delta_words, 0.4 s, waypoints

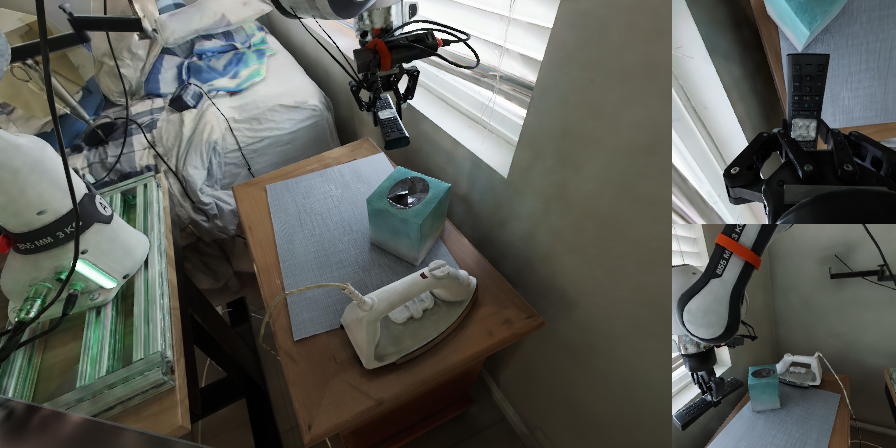R 55 376 645, 4 100 0, -99 4 -11, 48. Camera 542, -11 73 68, 99 15 0

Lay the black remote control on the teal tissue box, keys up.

R right 10 up 32 near 160 ccw 1 tipleft 2 close 40
